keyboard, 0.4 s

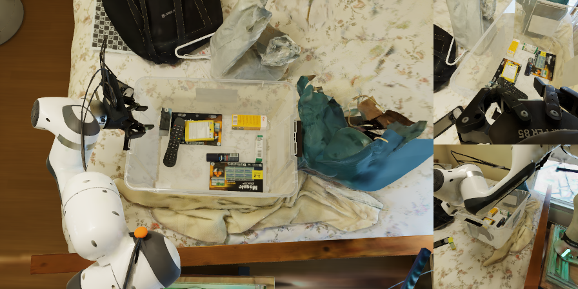R -216 1123 359, 67 71 20, 35 -7 -93, 62. Camera 1423, 0 97 24, 100 0 0

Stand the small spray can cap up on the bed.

> d72 f58 s14 k3 e8 j7 x1
